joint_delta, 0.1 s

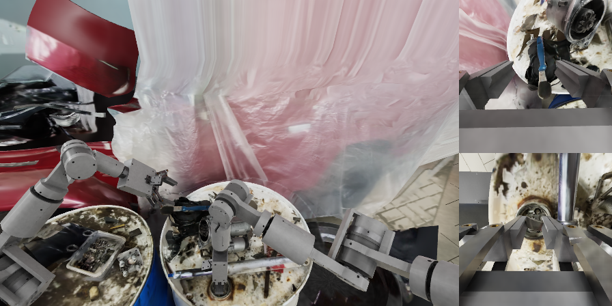R joints 153 -108 -125 -51 31 101 -29, 430 41 38, -1 4 -100, 100 1 -1, 25. L joints 48 77 -73 -97 -41 89 47, 665 218 205, 35 -50 -79, -91 0 -41, 64. Torso joints 59. Base. Camera 102 2 786, 82 1 -58, 1 -100 -1

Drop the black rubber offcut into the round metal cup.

R498500498499497500500515 L500500500500500500500501 B500500500
